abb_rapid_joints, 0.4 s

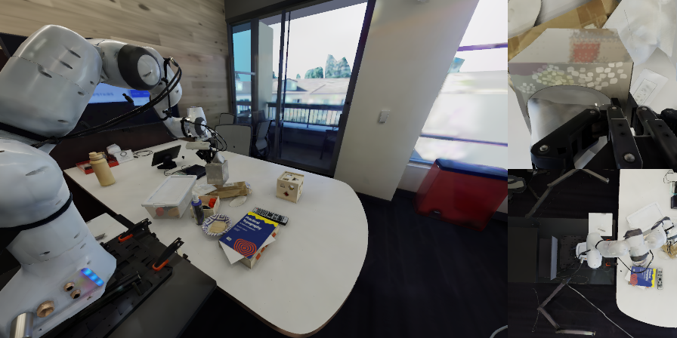R joints 3 40 14 -99 -19 146 6, 682 185 236, 15 0 -99, -35 94 -5, 12. Camera -6 -540 655, 78 45 -44, 49 -87 -1
MoveAbsJ [2.6,40.5,14.0,-98.8,-18.9,145.8,6.1], vmax, fine, tool0;
g_MoveTo 11.9;

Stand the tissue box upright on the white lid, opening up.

MoveAbsJ [6.0,22.9,18.2,-122.4,-18.9,153.5,13.6], vmax, fine, tool0;
g_MoveTo 0.0;
